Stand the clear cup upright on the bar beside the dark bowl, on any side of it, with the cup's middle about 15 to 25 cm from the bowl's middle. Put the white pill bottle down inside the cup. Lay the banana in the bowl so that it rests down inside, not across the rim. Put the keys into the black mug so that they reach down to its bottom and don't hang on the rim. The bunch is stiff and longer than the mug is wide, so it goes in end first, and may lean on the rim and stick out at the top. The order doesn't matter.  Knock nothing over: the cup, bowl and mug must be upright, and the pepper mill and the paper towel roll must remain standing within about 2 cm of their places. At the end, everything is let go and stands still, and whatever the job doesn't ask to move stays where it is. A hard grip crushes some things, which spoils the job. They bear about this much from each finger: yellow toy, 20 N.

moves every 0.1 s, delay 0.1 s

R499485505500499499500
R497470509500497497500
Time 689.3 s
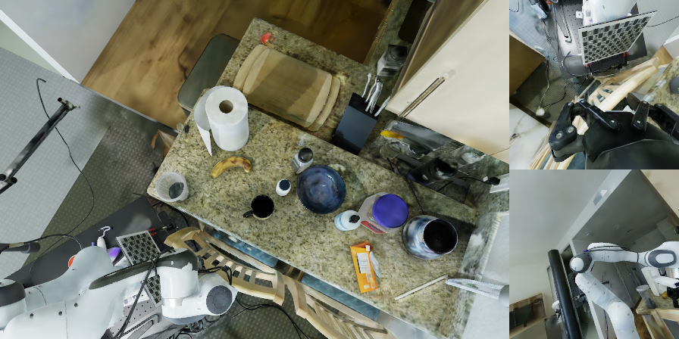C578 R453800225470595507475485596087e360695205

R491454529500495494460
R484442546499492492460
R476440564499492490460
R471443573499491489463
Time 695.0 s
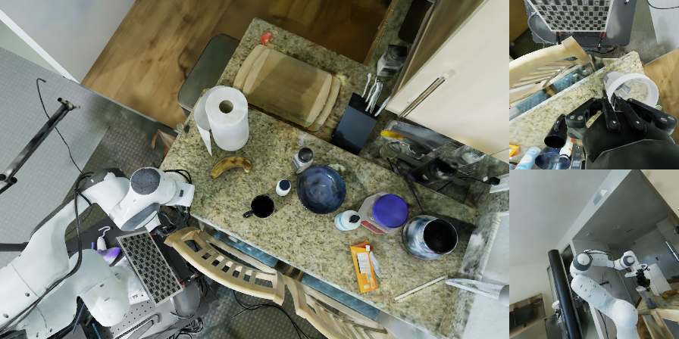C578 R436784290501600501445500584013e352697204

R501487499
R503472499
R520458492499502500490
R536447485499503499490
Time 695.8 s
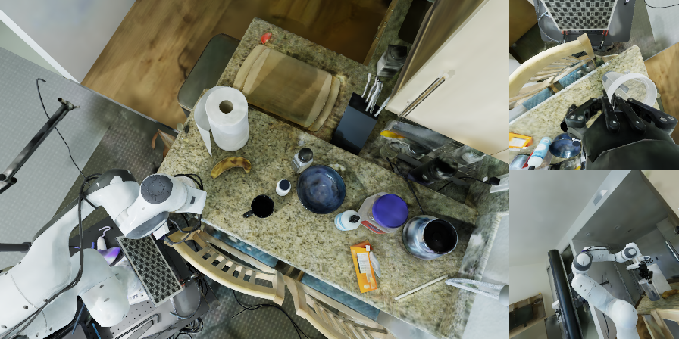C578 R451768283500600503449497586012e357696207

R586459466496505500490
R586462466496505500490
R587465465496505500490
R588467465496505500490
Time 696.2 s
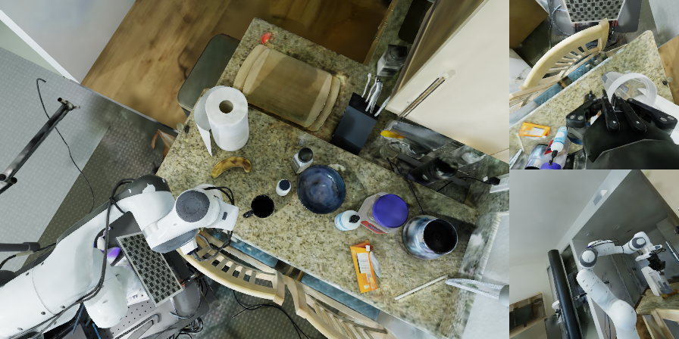C578 R474759273500600504453497588012e368693213

R589470464496505500490
R590473463495505500490
R591479463495505500490
R591483463496505500490
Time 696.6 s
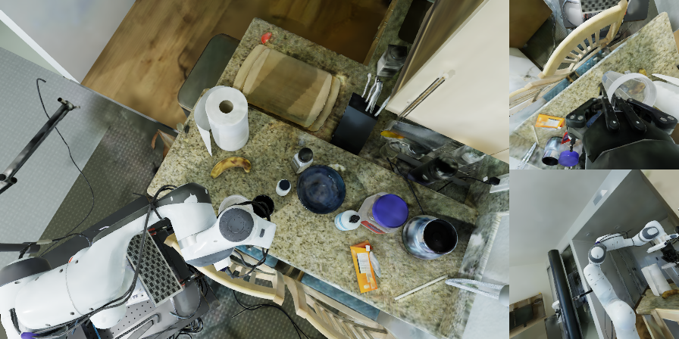C578 R498754262500600503458497591012e385692220

R591492463496505500490
R591498463496505500490
R587512467497505501490
R583523470499505501490
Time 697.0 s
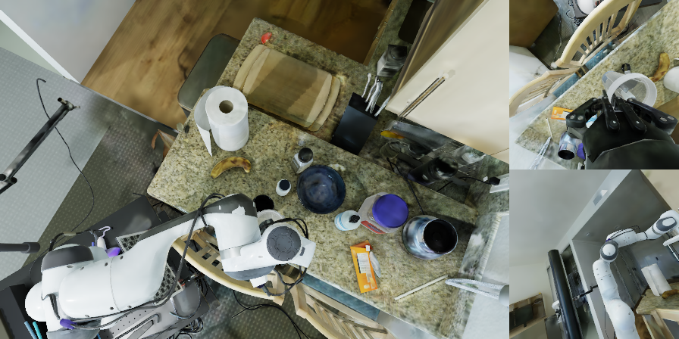C578 R522756251501600500462500593012e403696225

R569540477500505501490
R557553482500505500490
R541551490500505499490
R527544496500504499490
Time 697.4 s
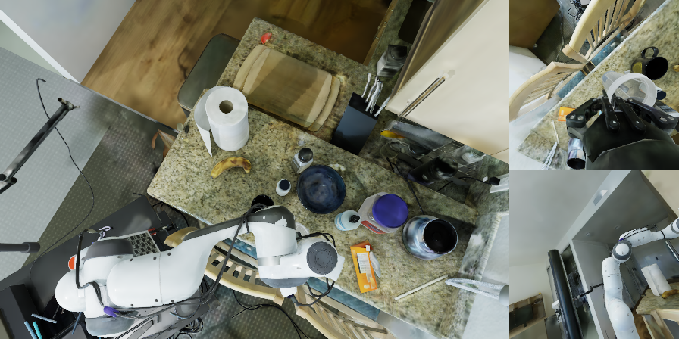C578 R539773244499600499466500594012e419703229

R516530501501503498490
R509520502501502497490
R504513501502502497490
R501510501502502498490
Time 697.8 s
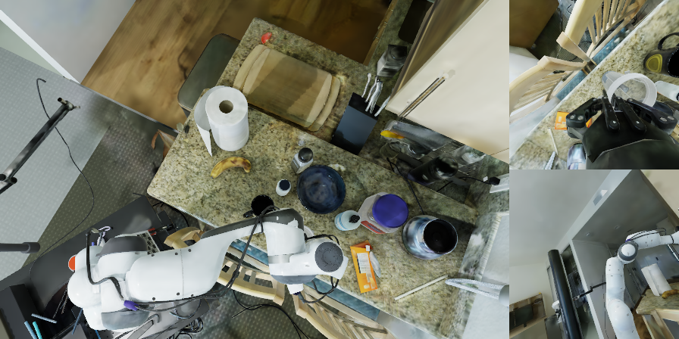C578 R543783243499600498467501594013e424706230

R500506502
R500505501
R500505501
R500505501
R500505502
R500505502
R500505502501501498523
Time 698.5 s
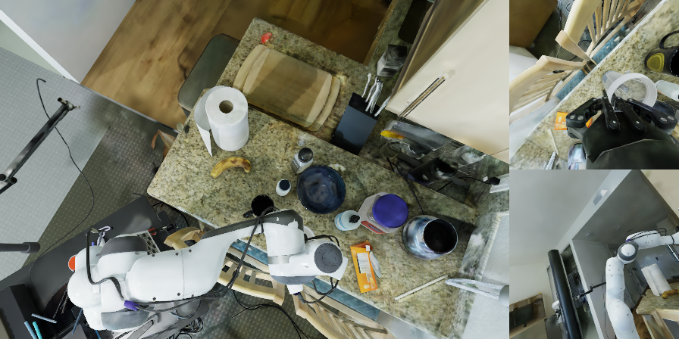C578 R543783243499600499468501595013e424706230

R500505502501501498523
R500505502501501498523
R499502502501501499515
R499498502501501499505
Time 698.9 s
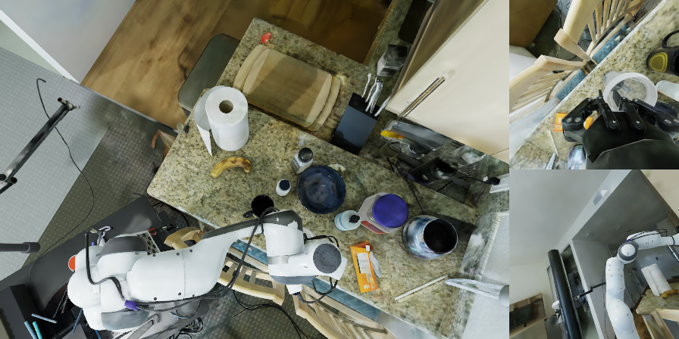C578 R543786243499600499468501595036e424706230

R499495502
R499494501
R498495500
R498497499
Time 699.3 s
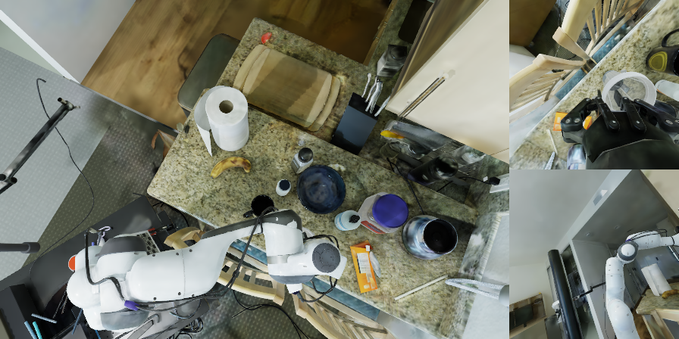C578 R543785244500600500468500595036e423706230

hold
hold
hold
hold
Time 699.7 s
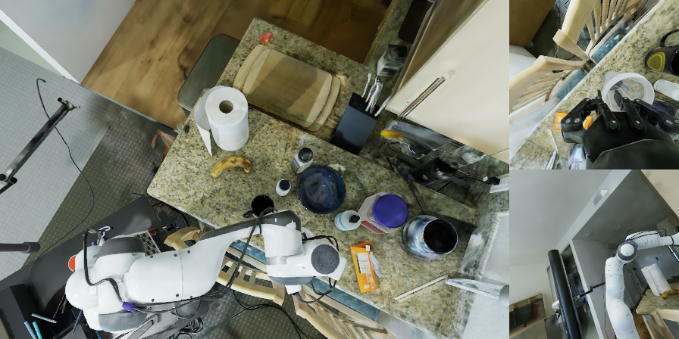C578 R542785244500600500469500595036e423705230

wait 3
R501483500
R501465500
R500455506500499500500
R498451511499497500500
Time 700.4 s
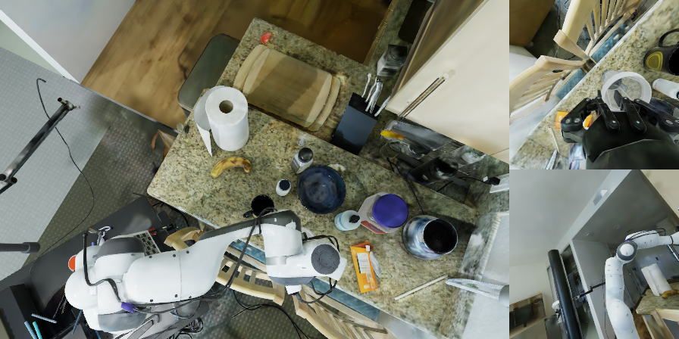C578 R542779244501600501469500595036e422705230

R493461531499495501524
R489472549499493501524
R486487566498492502522
R484497575497492502512
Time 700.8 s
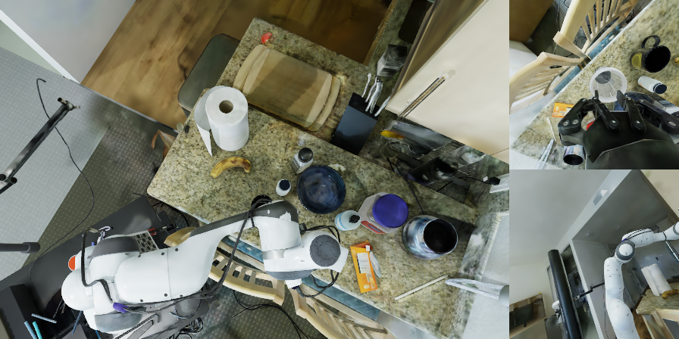C578 R540769256502600503463498593057e420704231

R483506577497491502500
R485511575496491501500
R488517571495491501500
R491522569495491500500
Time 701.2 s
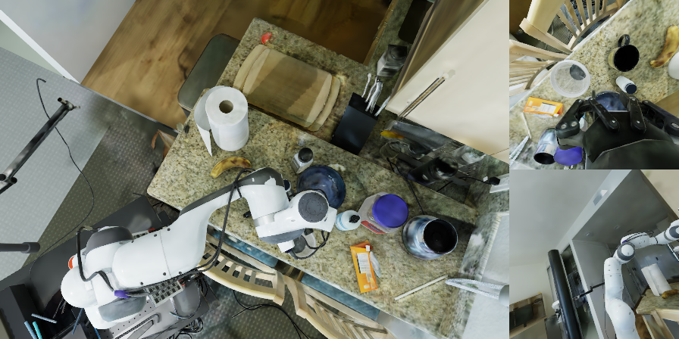C578 R532771282500600504455496589059e419705237

R495528564495491499500
R498532560496492498500
R503532543496494498500
R506529527496495498500
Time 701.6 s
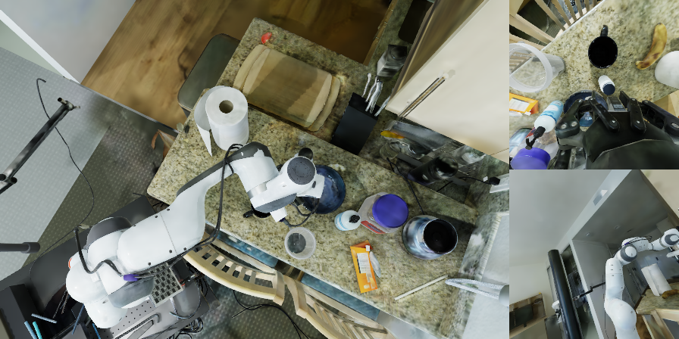C578 R526779301499600503447497585059e420707243

R510519511496497498500
R511510502496498498500
R511503498497499498500
R510500498497499498500
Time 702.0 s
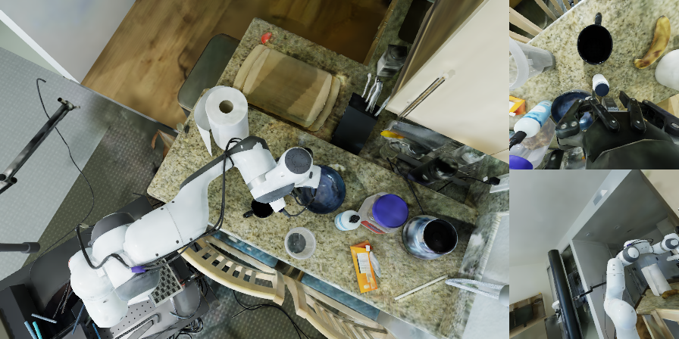C578 R526784305498600503446497584059e422709245

R510500498497499498500
R510500498497499498500
R508501498497499498500
R506502499
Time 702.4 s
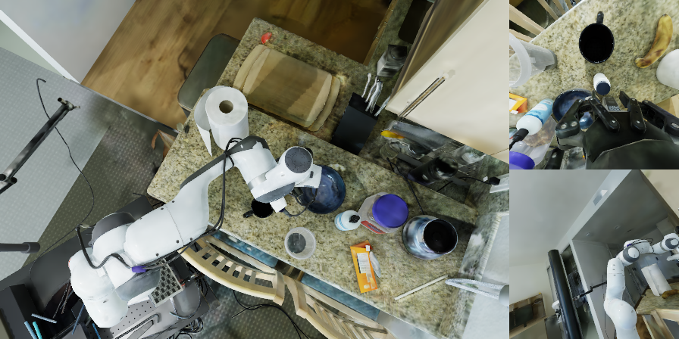C578 R528784304500600501446499584059e422709245

R503502500
R501501500
hold
hold
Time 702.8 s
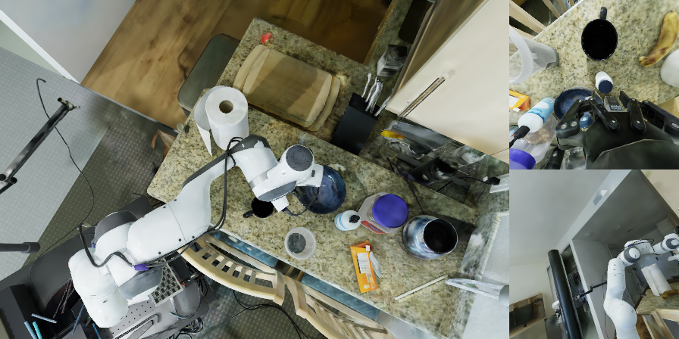C578 R529784304501600500445500584059e423710246

R498499499
R498499499
R498500498
R498500499
R498500499
R498500499
R498499499
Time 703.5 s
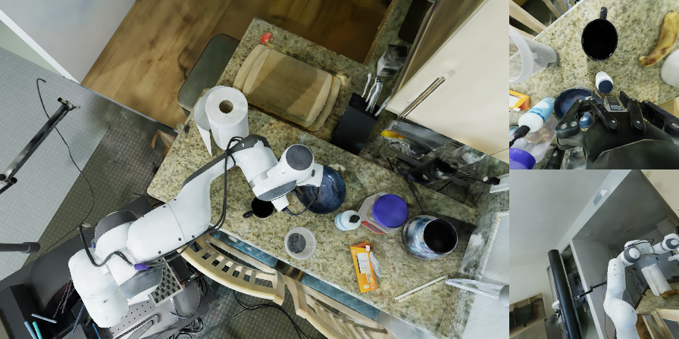C578 R529784304501600500445501584059e423710246

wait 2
R496505497
R493511494
R493516494
R493520494
R496521496
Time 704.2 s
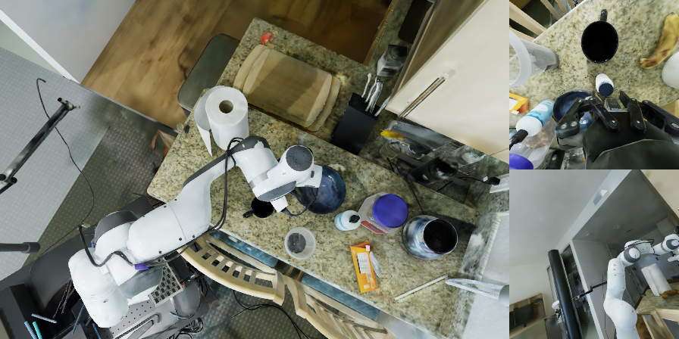C578 R528788303499600499445501584059e423710246

R497522497
R497516498
R498510499
R499505499
